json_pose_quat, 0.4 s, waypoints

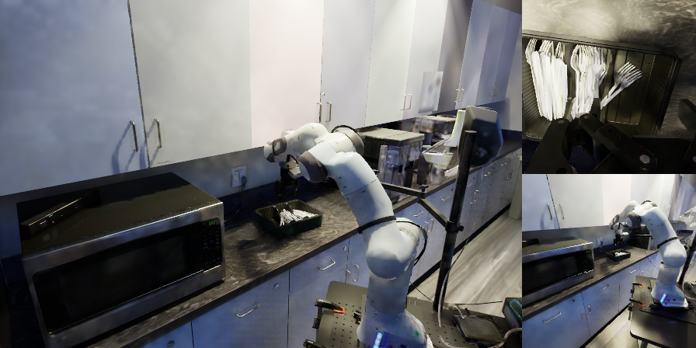R 450 -541 389, 2 -2 -100, 54 84 -1, 88. Camera 111 872 999, 30 -90 -32, -95 -32 0
{"arm": {"position": [0.450, -0.541, 0.389], "rotation": [0.010, 0.282, 0.959, -0.006], "gripper": 0.088}}

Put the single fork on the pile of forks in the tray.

{"arm": {"position": [0.450, -0.539, 0.391], "rotation": [0.016, 0.282, 0.959, -0.006]}}
